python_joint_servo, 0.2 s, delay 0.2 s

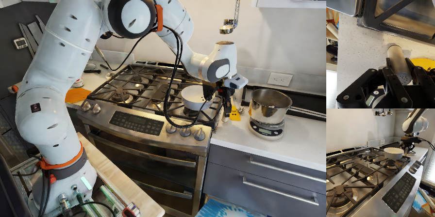R joints -16 37 -3 -100 -7 146 41, 662 -239 68, 10 -15 -98, 81 59 -1, 31. Camera -70 -522 633, 58 57 -59, 68 -73 -3
arm.servo_j([-0.273, 0.644, -0.055, -1.747, -0.115, 2.554, 0.708])
arm.gripper.move(0.031)

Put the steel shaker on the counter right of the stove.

arm.servo_j([-0.268, 0.680, -0.065, -1.743, -0.124, 2.611, 0.719])
arm.gripper.move(0.000)
